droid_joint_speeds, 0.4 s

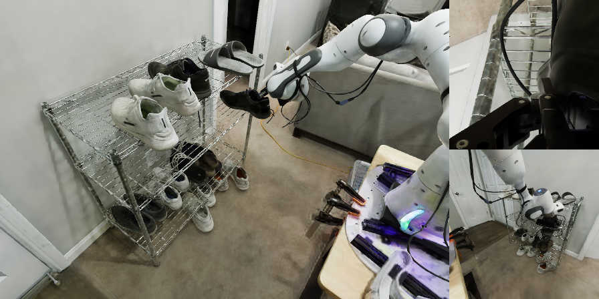R joints -39 68 19 -85 4 187 -38, 740 -334 -26, 61 -12 -79, 6 99 -10, 11. Camera 220 673 661, 42 -58 -70, -79 -61 4

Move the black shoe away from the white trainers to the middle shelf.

[0.10, 0.24, -0.01, 0.40, 0.02, -0.13, -0.01, 1.00]
